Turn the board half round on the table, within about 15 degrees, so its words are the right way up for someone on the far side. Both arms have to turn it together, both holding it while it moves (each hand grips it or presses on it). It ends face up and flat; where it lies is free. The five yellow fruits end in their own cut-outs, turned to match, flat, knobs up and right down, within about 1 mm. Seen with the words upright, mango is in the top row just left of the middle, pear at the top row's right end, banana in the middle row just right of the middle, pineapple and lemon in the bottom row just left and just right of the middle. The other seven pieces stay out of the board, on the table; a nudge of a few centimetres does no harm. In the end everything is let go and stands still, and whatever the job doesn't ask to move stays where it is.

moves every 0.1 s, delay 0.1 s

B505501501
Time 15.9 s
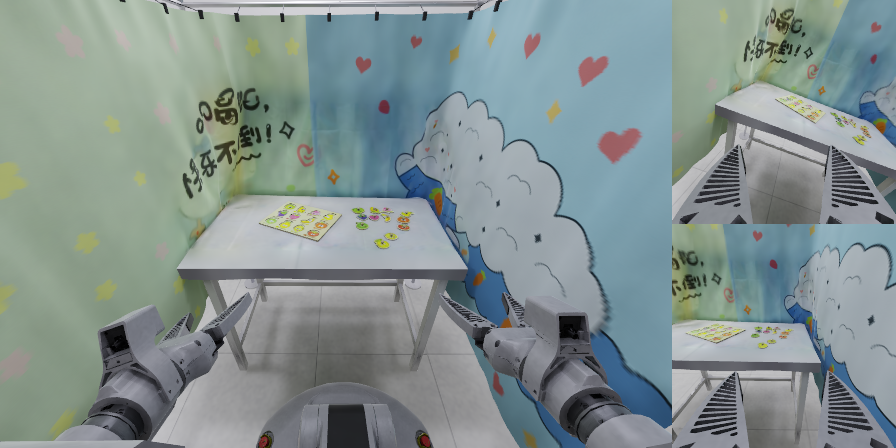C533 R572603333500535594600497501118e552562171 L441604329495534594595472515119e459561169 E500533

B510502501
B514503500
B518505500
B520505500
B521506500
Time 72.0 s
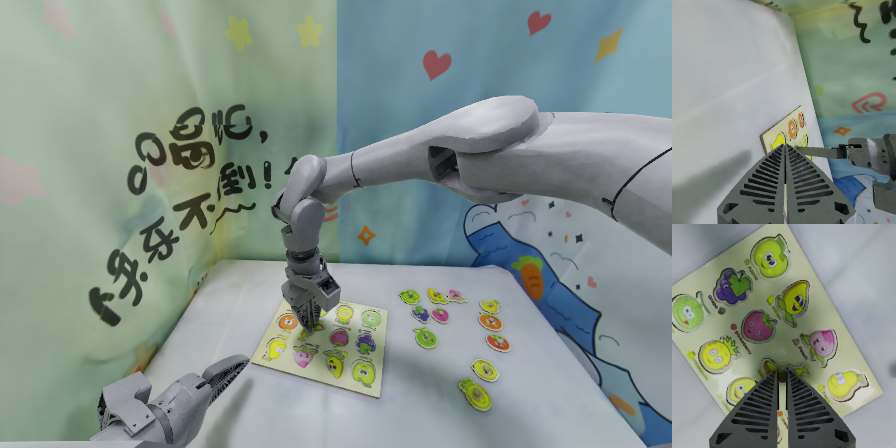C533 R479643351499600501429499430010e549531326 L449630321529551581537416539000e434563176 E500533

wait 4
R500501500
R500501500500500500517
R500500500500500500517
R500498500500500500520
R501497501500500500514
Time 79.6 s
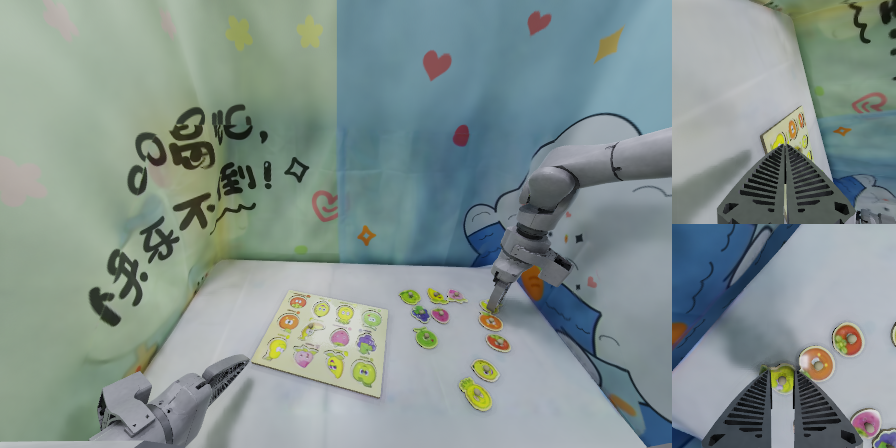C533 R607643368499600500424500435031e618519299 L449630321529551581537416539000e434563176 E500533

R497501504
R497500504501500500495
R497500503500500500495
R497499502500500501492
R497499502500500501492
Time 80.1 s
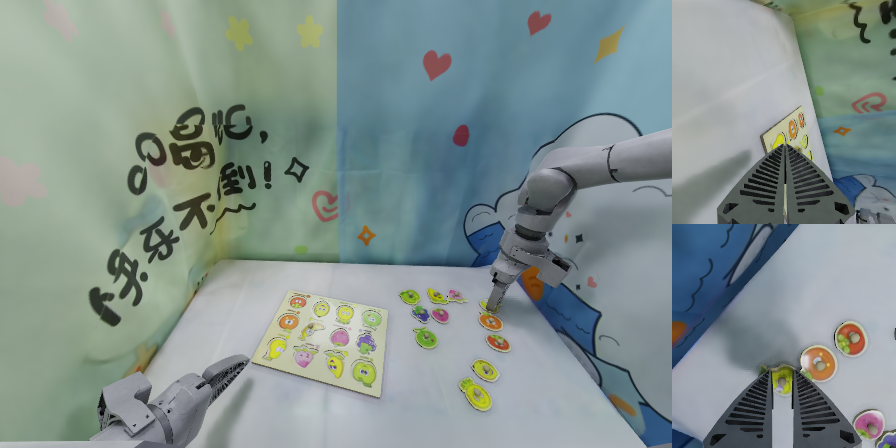C533 R607644369499600500424500435027e618519300 L449630321529551581537416539000e434563176 E500533

R497499502501500500492
R498499502501500500492
R498499500500500501492
R498499500500500501493
R499499501500500500494
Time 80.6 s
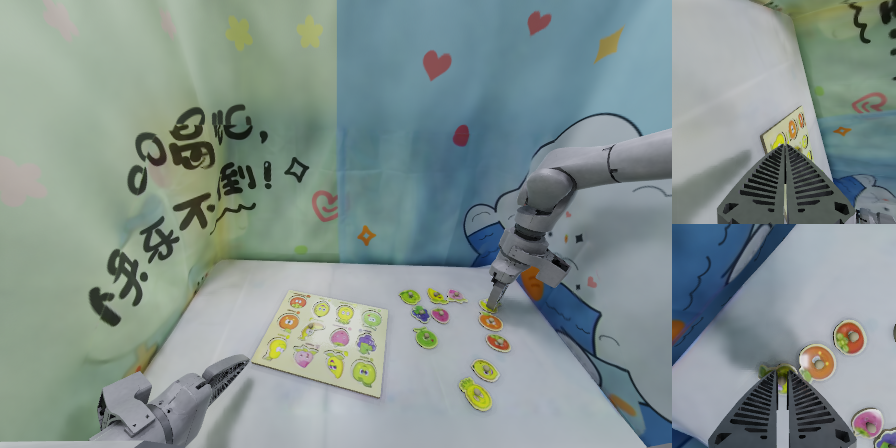C533 R606644369499600501424499435012e618520300 L449630321529551581537416539000e434563176 E500533

R501499502500500500495
R501499501500500500495
R500500500500500500495
R500500500500500500506
hold
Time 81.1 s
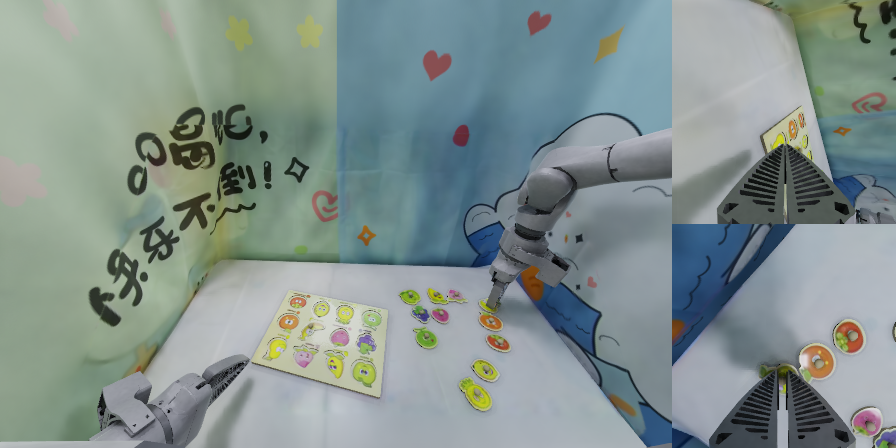C533 R606643369499600501424499435010e618519300 L449630321529551581537416539000e434563176 E500533

R498490500500502500500
R496480499500504500500
R490480499500511500500
R486484499500517500500
R484490494500519499500
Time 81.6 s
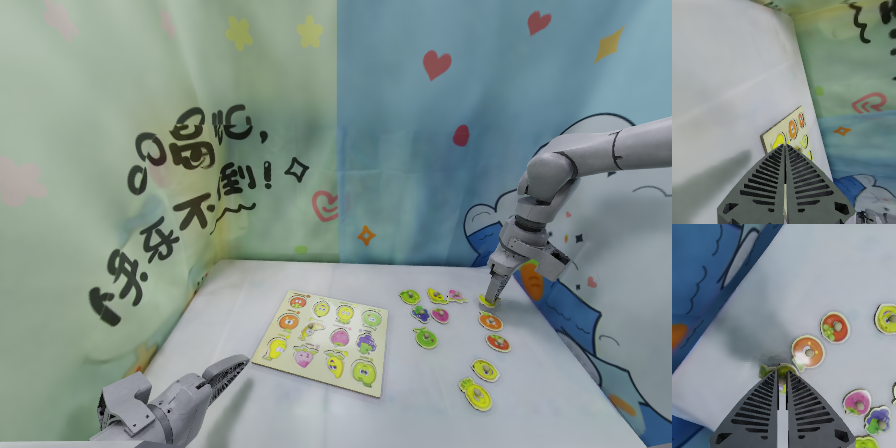C533 R603637369498600501418499443011e618518300 L449630321529551581537416539000e434563176 E500533

R482495491499520499500
R477497489498519500500
R474497490499519500500e497494503
R470497491499518499500e497489502
R467495496501518499500
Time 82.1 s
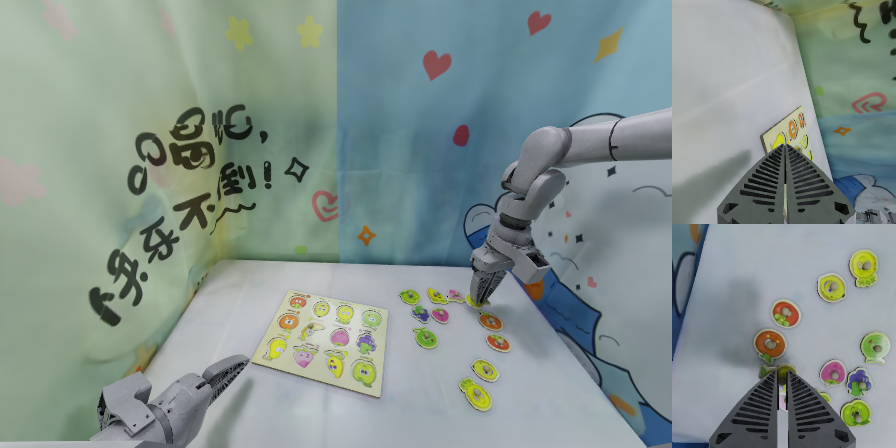C533 R591634366498600501403498475011e617518301 L449630321529551581537416539000e434563176 E500533

R478496499501511499500
R478498497500510499500
R470498494500513500500
R473498494500512500500
R472498495500511499500
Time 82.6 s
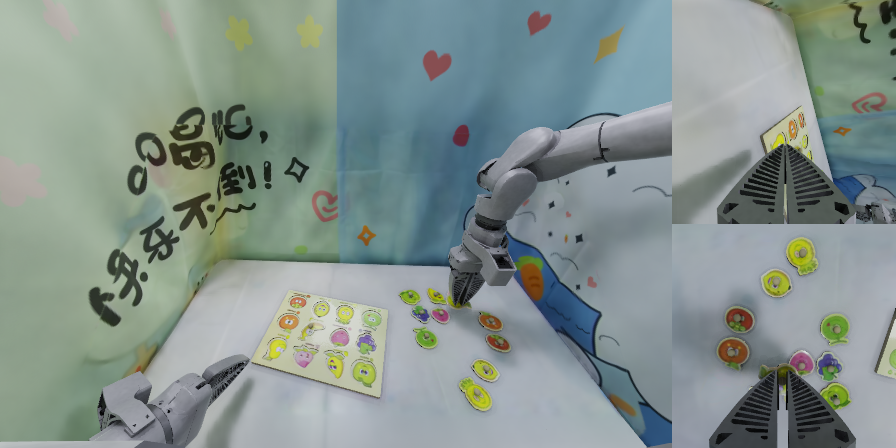C533 R577633364499600501400499499011e616514302 L449630321529551581537416539000e434563176 E500533

R468499494500513499500
R469499493500512500500
R469500492500512500500e497502504
R466500492500512499500e495504507
R464501491499513500500
